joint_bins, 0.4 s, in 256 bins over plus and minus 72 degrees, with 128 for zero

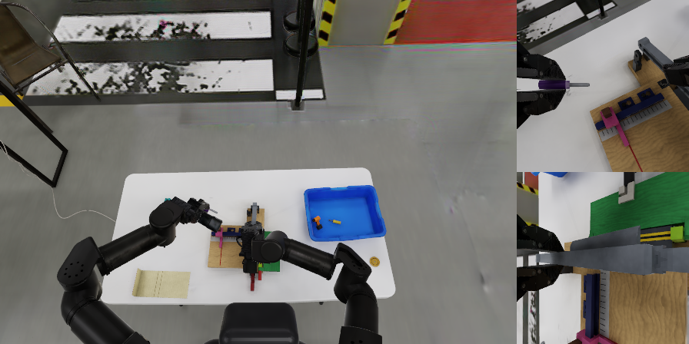R joints -56 -19 74 -92 76 -18 79, 498 22 109, 57 -1 -82, 2 100 0, 18. L joints -85 56 -99 -105 -10 25 -51, 541 217 167, 40 -12 -91, -79 45 -41, 13. Camera 55 -30 1339, 49 2 -87, 1 -100 -2

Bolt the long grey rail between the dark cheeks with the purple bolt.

128 128 128 128 128 128 128 0 132 85 140 191 157 128 108 0
